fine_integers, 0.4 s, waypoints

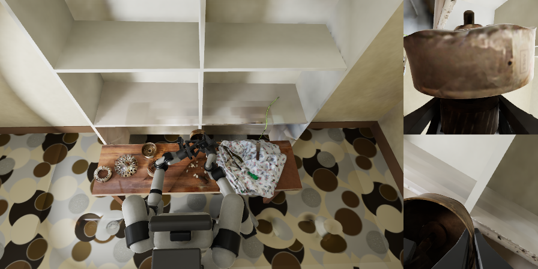R 538 -101 233, 97 25 5, 20 -87 45, 5. L 489 -69 212, 40 -87 29, 9 36 93, 51. Camera -121 -45 1342, 51 -3 -86, -4 -100 1
53804,-10138,23287,19249,7335,21602,539,48867,-6879,21172,12061,4124,1686,5086

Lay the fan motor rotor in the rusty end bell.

52840,-10150,23135,19029,6979,21914,0,48813,-6860,21407,11965,4085,1683,1026
